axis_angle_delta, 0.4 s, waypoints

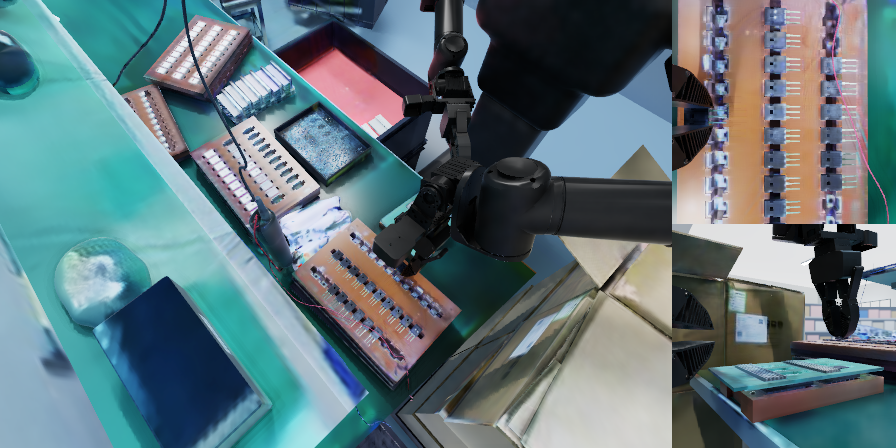R 229 20 76, 66 75 0, 0 0 -100, 9. L 517 110 83, 21 3 -98, 3 -100 -2, 15. Camera 780 220 757, -30 -35 -89, -75 66 -1

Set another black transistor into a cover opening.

right position: 0.0 0.0 0.0; rotation: -0.20 -0.27 0.94 0.1; gripper: 1.0
left position: -4.3 -2.5 0.3; rotation: -0.32 -0.07 -0.94 2.5; gripper: 0.0
